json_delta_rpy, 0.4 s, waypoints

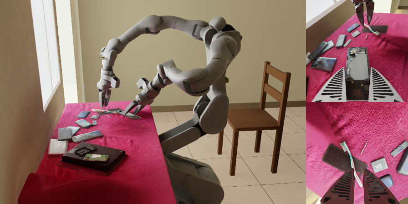R 637 -232 61, 15 -6 -99, 65 76 5, 26. L 480 20 101, 56 -36 -75, -74 -62 -26, 70. Camera 541 1783 808, -10 -93 -34, -99 11 0

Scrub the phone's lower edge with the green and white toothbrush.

{"right": {"position": {"x": 15.9, "y": -18.5, "z": 3.7}, "rotation": {"roll": -3.4, "pitch": -2.9, "yaw": 12.4}, "grip": 0.27}, "left": {"position": {"x": 0.0, "y": 0.2, "z": -0.1}, "grip": 0.25}}
